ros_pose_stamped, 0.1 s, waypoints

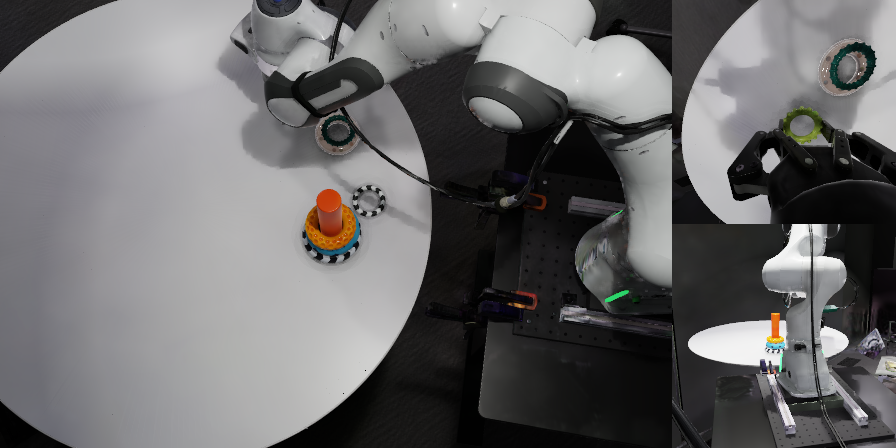R 613 -227 40, 3 1 -100, -30 96 0, 67. Camera 413 429 1489, 5 -29 -96, -99 -15 0
pose: {position: {x: 0.6132, y: -0.2270, z: 0.0395}, orientation: {x: -0.150, y: 0.989, z: 0.003, w: 0.014}}
gripper: {position: 0.0666}

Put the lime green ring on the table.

pose: {position: {x: 0.6175, y: -0.2314, z: 0.0287}, orientation: {x: -0.165, y: 0.986, z: 0.002, w: -0.002}}
gripper: {position: 0.0266}
